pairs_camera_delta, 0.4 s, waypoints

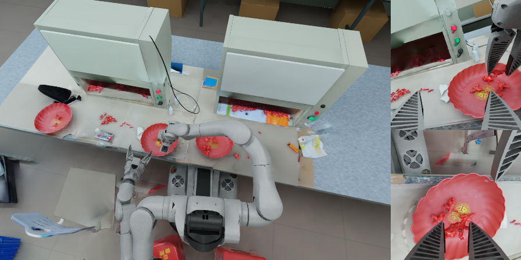R -201 69 1341, -28 19 94, -93 -28 -22, 43. L -326 117 1271, 4 -63 78, 94 29 19, 119. Camera 1321, 0 -48 -88

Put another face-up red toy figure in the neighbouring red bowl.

R: position x=-48 y=+18 z=+30 rotation rx=-0.9 ry=+0.7 rz=+8.3 grip=-2 | L: position x=+0 y=+0 z=+0
